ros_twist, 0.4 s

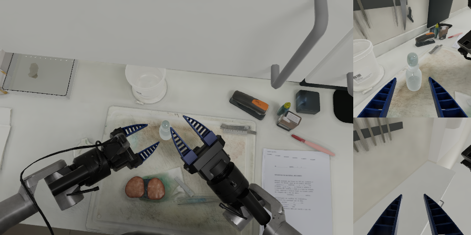R 369 -8 264, 60 70 39, -77 64 1, 40. L 372 85 102, 62 -73 -28, -76 -65 0, 62. Camera 161 -22 986, 30 3 -95, 12 -99 0

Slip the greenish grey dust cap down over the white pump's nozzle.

finished: true
